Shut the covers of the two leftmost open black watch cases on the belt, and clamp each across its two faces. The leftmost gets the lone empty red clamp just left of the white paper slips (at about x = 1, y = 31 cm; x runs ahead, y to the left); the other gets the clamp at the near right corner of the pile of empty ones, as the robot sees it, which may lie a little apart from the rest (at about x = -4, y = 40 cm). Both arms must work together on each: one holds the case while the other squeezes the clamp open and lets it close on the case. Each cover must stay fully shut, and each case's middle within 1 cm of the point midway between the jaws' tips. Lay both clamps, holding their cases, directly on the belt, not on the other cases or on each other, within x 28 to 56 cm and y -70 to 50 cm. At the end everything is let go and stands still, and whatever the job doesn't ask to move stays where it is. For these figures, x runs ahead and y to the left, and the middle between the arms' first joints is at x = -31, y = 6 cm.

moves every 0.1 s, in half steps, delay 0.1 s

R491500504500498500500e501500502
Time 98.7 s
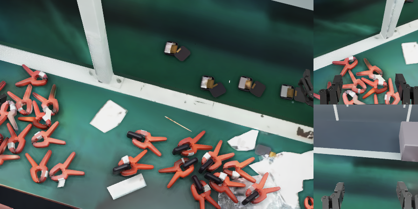C568 R589702347513525596599502487072e563731221 L418705343553556564577500437072e375690224

R468498519502492501500e504498509
R435494538505482503500e509494518
R404494552505474503500e514490529
R375494560503466503500e518486539
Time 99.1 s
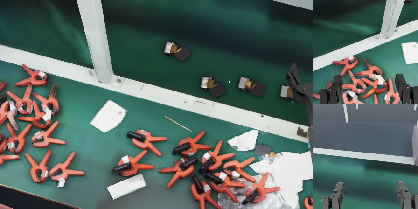C568 R579701353503522597600504496072e564730223 L418705343553556564577500437072e375690224

R351496562503460503500e520482544
R335502558503458503500e523478548
R325514550501456502500e526474551
R324528538498456501500e527468555
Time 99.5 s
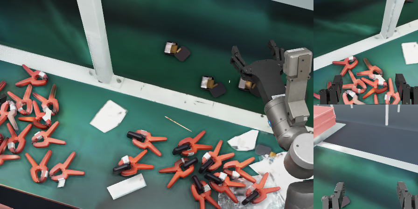C568 R547700365474519595597507525072e568726232 L418705343553556564577500437072e375690224

R329542526496458499500e529464555
R345560516491460496500e529460555
R372574509488466493500e527454555
R400586505487472491500e528452553
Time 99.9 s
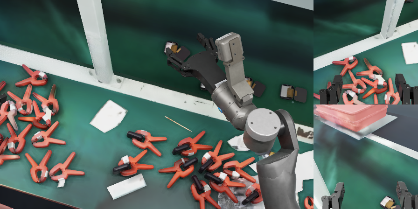C568 R513709369447522582585509552072e574719243 L418705343553556564577500437072e375690224

R434596507487478489500e527448549
R470604510486484487500e526448545
R502602514486492485500e525446539
R532596519487498483500e524448535
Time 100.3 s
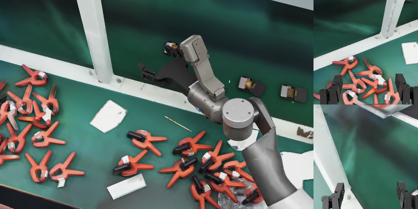C568 R500728371437533571577510563072e579708253 L418705343553556564577500437072e375690224

R557584527491502482500e521448532
R574570530494506483500e519452526
R582556530496508485500e516456521
R582540528498508486500e515462517
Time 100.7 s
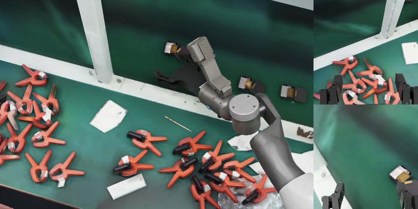C568 R510744376443544569579506561072e583699259 L418705343553556564577500437072e375690224

R573528526498508486500e512468513
R557516520499506490500e507476511
R537508513500504494500e505486505
R518504506e502494501
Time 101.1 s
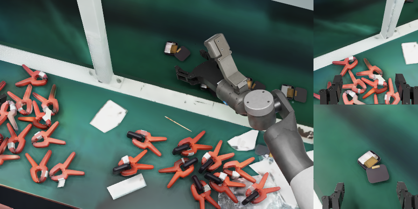C568 R523749380450548572582501557072e585693262 L418705343553556564577500437072e375690224

R505500503
hold
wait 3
R492506510502502501500 L516520483492506508500
R485514521505504503500 L532540465486512518500
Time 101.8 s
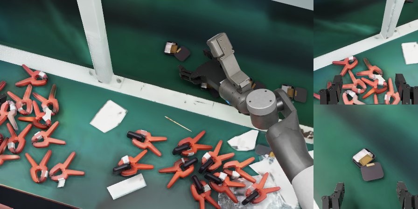C568 R524749381450548572582500557072e584693262 L418706343552557563577500436072e375690225

R484518517 L533536467488514516500
R486520518503504503500 L533538467486514516500
R483520523505504505500 L534546462483514521500
R485520514 L531536467488512516500
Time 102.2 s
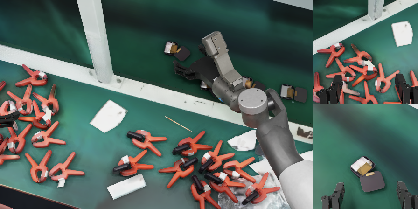C568 R521752386451544575584500555072e578695264 L424713336549570552571502430072e373685226

R489520513501502502500 L531536467487512514500
R488520518502504501500 L535546460482514519500
R490516511 L526532473489512513500e488464518
R496516507 L524530473491510513500e489464520
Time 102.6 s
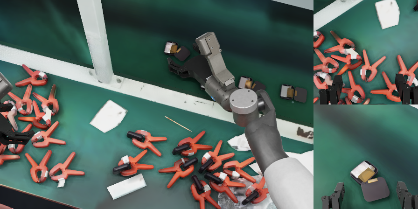C568 R518755389452542577585500553072e571697267 L431721329545580541564503423072e371680230

R498520509 L528540466486512518500
R495518503 L537544459484516519500
R499516498 L534544462486514516500
R501508498500500500460 L530542465487512514500
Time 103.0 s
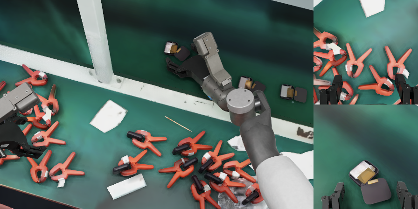C568 R517758390452542577585500553072e566697268 L436729323538588530557503418072e369674236

R499504498500500500460 L529540468487510514500
R498502499500500500473 L523538471490508511500
R498502499500500500491 L524534475492508508500
R498500494497504497494 L521532478494506508500e500478531
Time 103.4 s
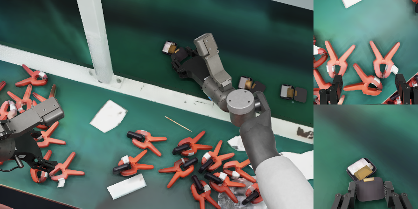C568 R517758390452542577585500553039e566697268 L442737317532593520552501415072e368671244

R497496488492508492494 L518528483495506505500e501478527
R495492481484512488494 L514528482495504505500
R492490477481514484504 L511526485
R488488476481516484500 L511522485497504503500
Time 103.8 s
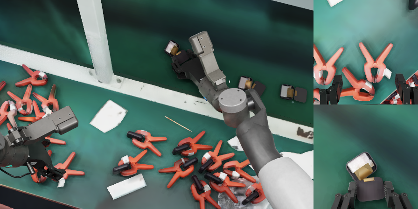C568 R518758388463552577589497545039e570696267 L445742314528594517550501413072e368668249

R489486480482516486500 L511518487
R489486480480516487500 L508514490
R489488482480518487500 L506512490499502502500
R485488483480516487500 L505508495
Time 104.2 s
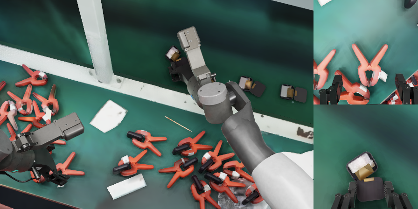C568 R518758383480568571594492533039e570694268 L446746312527595516548500413072e369667251

R489488482478518487500 L501504496
R492490484479518489500
R494494485479518491500
R497498488483516492500
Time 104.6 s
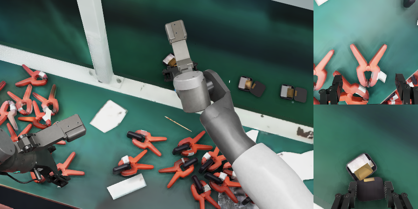C568 R516757379496580560597488522039e562692272 L447746312527595515548501412072e369667252

R496498493486512495500
R499498496493506498500e484480510
Re500486506
R509498504501500496514
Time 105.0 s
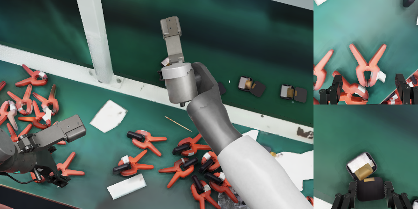C568 R514756377502584554598487517039e555689274 L447746311527595515548500412072e369667252

R504500501499500498514
R502500501500500500510
hold
hold
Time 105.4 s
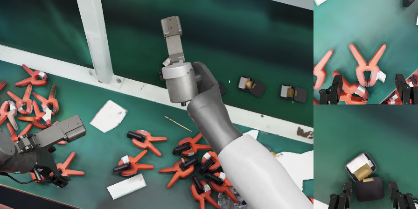C568 R515756377503584554598486517052e556689274 L447746311527595515548500412072e369667252

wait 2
R505502488502498506500
R508506477505496511500
R509510473504496514500
R502508475503496512500
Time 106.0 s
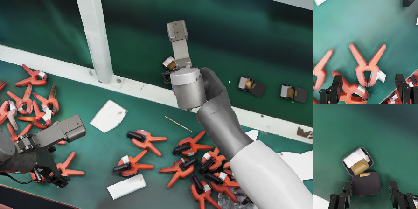C568 R517757375498583556598490518052e562691272 L447746311527595515548500412072e369667252

R499506482503498510500
R497504488502498506500
R497502490502498506500
R499502490502500506500
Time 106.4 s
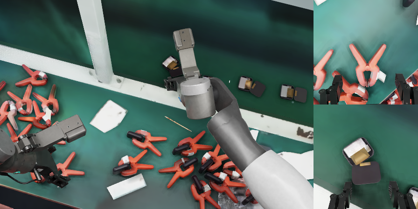C568 R518758372493582557598495519052e569694269 L447746311527595515548500412072e369667252

R503504489502500506500
R501504489502498506500e521498493
R501504489502498506500e521498493
R502502491
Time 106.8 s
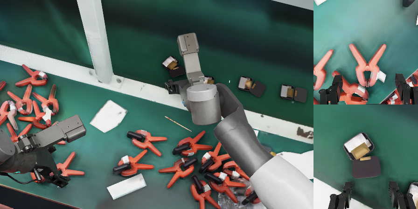C568 R518759370489580558598499520052e572695267 L447746311527595515548500412072e369667252

R498502494
R497502497
hold
hold
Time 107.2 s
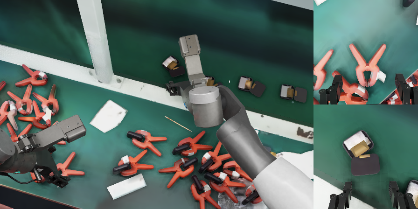C568 R518759369488580559598500520052e574695266 L447746311527595515548500412072e369667253

R499504498501500502465 L514524507500502500500
R499504498501500502465 L526550514500504500500
R496504507500496500477 L517556508
R492500519502494499494 L507548502496502501500
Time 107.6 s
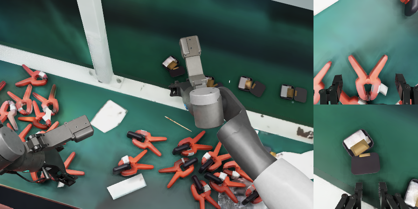C568 R518759369487580559598501521021e574695266 L450752313528595515546501411072e370664259

R494492524504494499500 L500542500
R494488524509492502500 L496538499
R494484526513488503500 L495522497
R496486526515486502500 L498508499
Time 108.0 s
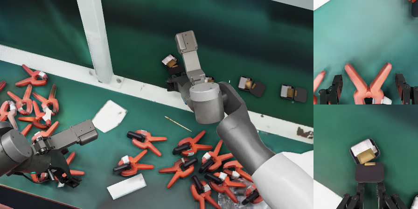C568 R516758373482577561596501527018e573693268 L451759313528595514546500411072e372662265

R497486530516486504500 L498502501501500502460
R497488530514486505500 L498502501501500502460
R500492531513488503500 L500502500500500500460
R496494534511488503500 L499502498500500500466
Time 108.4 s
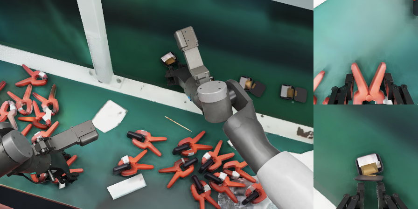C568 R514755379472569567593501538018e573692268 L451760313527595514546500411037e372662265

R490496532512486505500 L498502501500500500476
R490494534512484505500 L498500501500500500485
R495502528509484504500 L502472506500500500485
R498504525509484504500 L505442511502498499485
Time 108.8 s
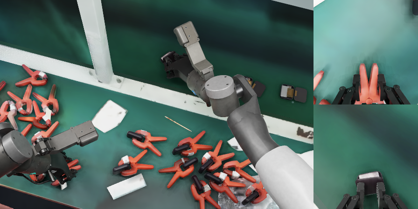C568 R511754385461562568587501549018e570690270 L451759313527595513546499411023e372662265

R502506516507490502500 L510444516
R503510512506490500500 L506450523505490488490
R498512509507484504500 L500446531507482480490
R505508503505492503539 L496450540510476475490
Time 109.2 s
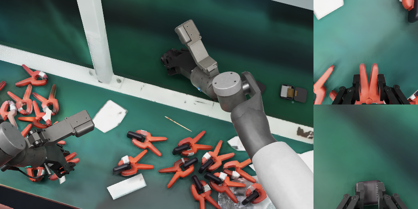C568 R509755388452556567582500558018e566690272 L451749316531594516550499414023e370665259

R511500501502500499539 L496462538512476474490
R503490497501500502526 L493470537510474475490e496540437
R501486498502500501508 L493472535510474475490e499540442
R504490499 L493472537510474475490
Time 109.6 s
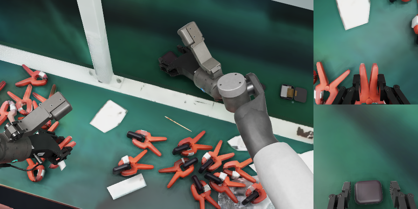C568 R510755388450555567580500559055e566690272 L450742323543585529564494423023e368671246

R500494500 L491474536510474475490
R501496502 L491474537510474475490
R501498502 L491474536510474475490
R501498502 L490476534508478477490
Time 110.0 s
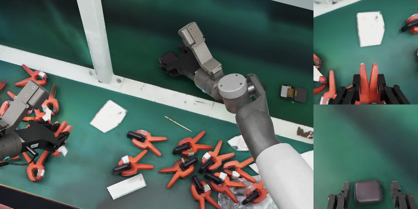C568 R511754387450554567580500560056e567690271 L449737330552574544575485436023e369677236

R501496504 L493480527508482481490
R501498502 L493482522507484486490
L497490511504490491490
L499490511502492491490
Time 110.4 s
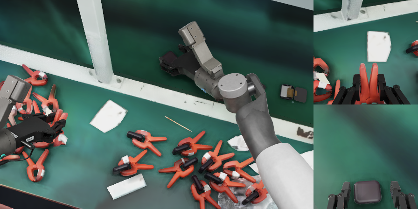C568 R511754388450554568581500559056e567690271 L447733335554565553581479445023e371681231

L499490513504492491490
L497490513504492493490
L496492509502494493490
L497490511504494493490
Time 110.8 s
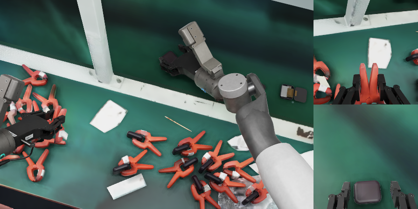C568 R511754388450554568581500559056e567690271 L447732337554561557582475449023e372683229

L497490511504492493490
L499492511502492493490
L502494506
L501496502
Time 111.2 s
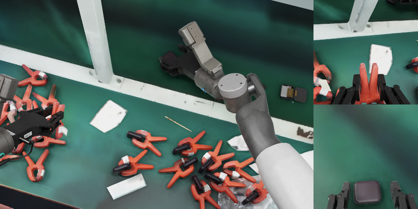C568 R511754388450554568581500559056e567690271 L447731339554558561583472452023e372685228

L501496502
L501496502
L501496502
L501496502
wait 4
R498508501500496500500 L524496506498498494490
R496516499500494500500 L547494513495494487490
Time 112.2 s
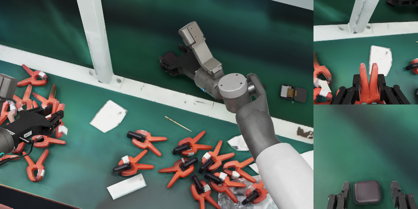C568 R510754388450554567580500560056e566690271 L447730339555557562583471453023e372685229

R499526498498494499500 L559494511494494485490
R499528498498492499500 L559494511496496485490
R502516499 L559494511494496485490
R508508500 L557496512494494485490
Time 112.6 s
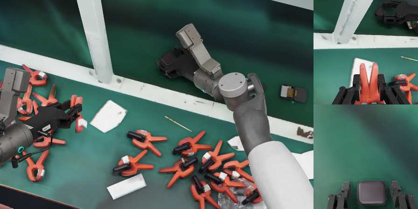C568 R509757388446554564577500564056e561691273 L459728342558553562581460458023e372686236

R506504498500500500470 L557496512494494485490
R506504498500500500470 L556498510494494485490
R515478486500502500481 L553496513495494487490
R523452476500502500486 L549496512495494487490
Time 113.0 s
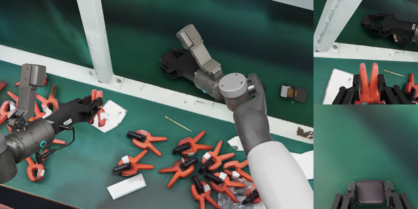C568 R510758387446555564577500564040e562691272 L470727345561548563578449464023e373687246

R514448482501498502486 L534496510497496490490
R503452470502498508486 L531498508496496491490
R511454454501504512490 L536500511495496489490
R515460453501504512490 L536498509497496490490
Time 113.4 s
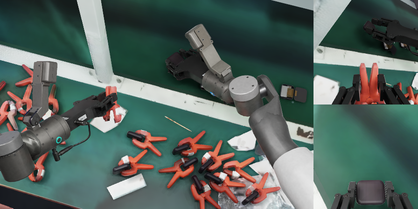C568 R514749381446553565578502563040e578689267 L478726347562545564575441468023e375692252

R504464445502504516490 L534498510497496490490
R507468438501508520490 L536496509495496489490
R509470433502508522490 L536498509496494491490
R503478458502504514490 L522500507497496495490
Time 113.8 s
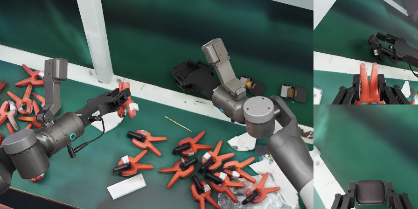C568 R517742370444546569581511558040e592691257 L485725349563542565571435472023e381700255

R503480458501504512490 L522500507496498493490
R508470444503508518490 L529500509496496491490
R513472432502510522490 L537500507496496491490
R503482458502504514490 L522500505498498494490
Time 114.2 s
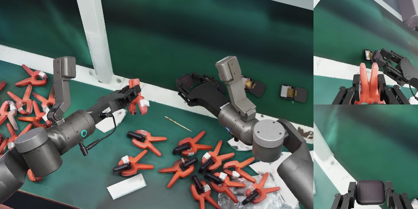C568 R519737360443538572582520554040e600693247 L491724350564539566568430475023e386707256

R503482458501504512490 L522500507498496494490
R511470446503508518490 L529502509496494491490
R513472432501510520490 L537500507495496489490
R505482457502506514490 L522502507497498495490
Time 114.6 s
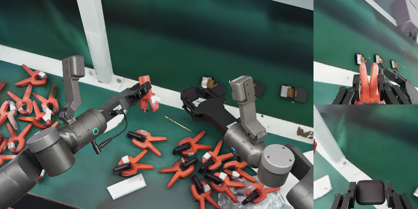C568 R522733350443531576582528550040e606694237 L497723352565536567564426479023e391712258

R505480457502504514490 L522502507497498495490
R511472446503508518490 L529500507496496493490
R513474439501508518490 L535500507496496491490
R505482457499504513490 L524502504497498495490
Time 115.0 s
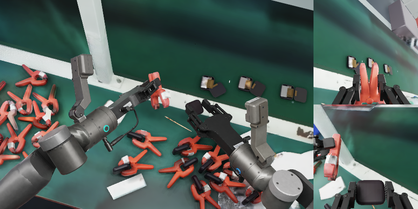C568 R524728339444523579581537546040e610694227 L503722353565534568560422481023e397717260

R502490483 L527502507496496493490
R499496496 L534500510496494491490
L535502507496496491490
L519502503
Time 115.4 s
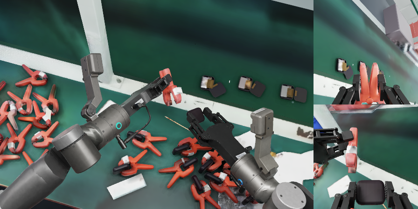C568 R524727336444522580580540545040e611693223 L509721355565531569555418485023e404721261

L515504502497498497490
L518502504497498497490
L518504504497498497490
L514504505499498496490
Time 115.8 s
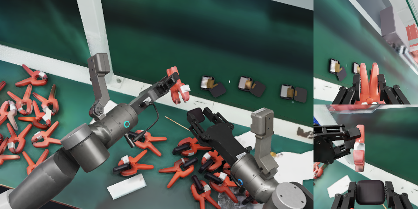C568 R524727336444522580580540545040e611693223 L513720355565530570552416487023e408723262

L513506503
L511504501498500499490
L511502501497498497490
L511504501e517510495
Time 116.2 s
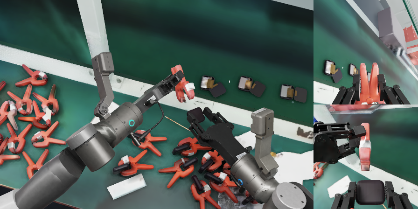C568 R524727336444522580580540545040e611693223 L515720356565529570550414488023e410724262

L508506500
L502506501
L499506502
L498506501
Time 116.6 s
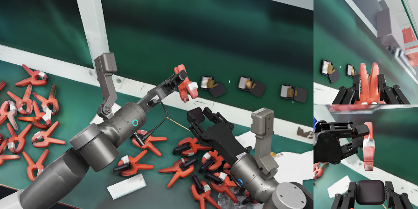C568 R524727336444522580580540545040e611693223 L516720356565528570550414489023e412725262

L498506501
L498506501
L500504500
hold
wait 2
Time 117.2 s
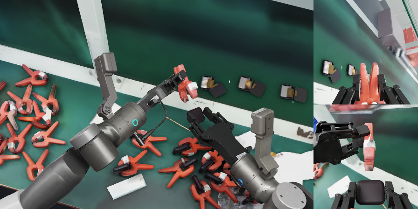C568 R524727336444522580580540545040e611693223 L516721356565529570550414489023e412725262

L506508482
L511514464
L516516459
L514512465
L513510470
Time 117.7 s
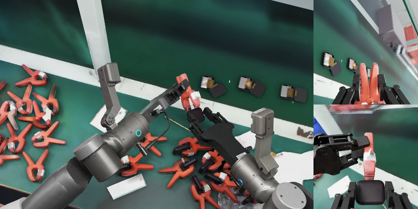C568 R524727336444522580580540545040e611693223 L518723351565529571550414489023e412726259

L511510470
L507506480
L504502491499500498540
L501500498499500498540
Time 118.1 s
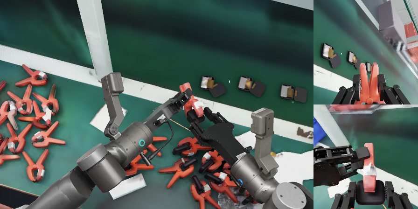C568 R524727336444522580580540545040e611693223 L519724347565529570550414489028e412726257

L503500497499500498529
L501500498499500498509
hold
hold
